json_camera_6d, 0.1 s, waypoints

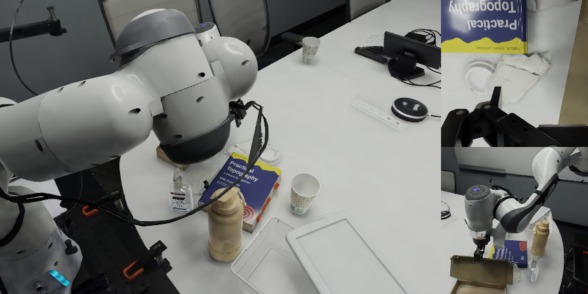R 21 -79 1109, 21 66 72, -85 -24 46, 88. Camera 888, 0 -71 -70
{"arm": {"position": [0.021, -0.079, 1.109], "rotation": [-0.477, 0.712, -0.515, -0.854, -0.238, 0.462], "gripper": 0.088}}

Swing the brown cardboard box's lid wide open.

{"arm": {"position": [0.018, -0.082, 1.114], "rotation": [-0.472, 0.713, -0.518, -0.873, -0.299, 0.385], "gripper": 0.088}}
